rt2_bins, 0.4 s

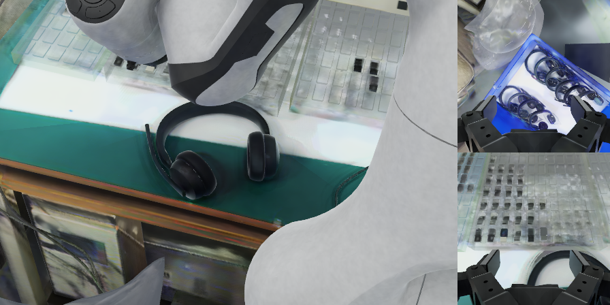R 561 -344 136, 42 -45 -79, -74 -68 -1, 80. L 335 244 312, 2 0 -100, -100 3 -2, 85. Camera -178 17 874, 56 -34 -76, -52 -85 0

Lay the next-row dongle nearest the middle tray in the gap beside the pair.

0 128 129 129 127 129 128 0 128 128 128 128 128 128 0
